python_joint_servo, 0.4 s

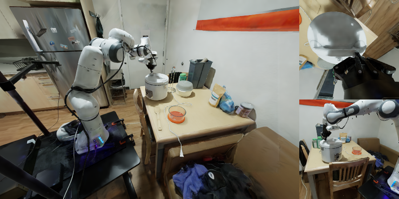R joints 13 29 18 -83 -15 125 22, 689 333 286, 27 5 -96, -20 98 0, 0. Camera 65 -611 675, 44 70 -56, 85 -53 0
arm.servo_j([0.232, 0.505, 0.306, -1.443, -0.268, 2.186, 0.384])
arm.gripper.move(0.000)

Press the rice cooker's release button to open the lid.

arm.servo_j([0.236, 0.493, 0.311, -1.437, -0.258, 2.150, 0.402])
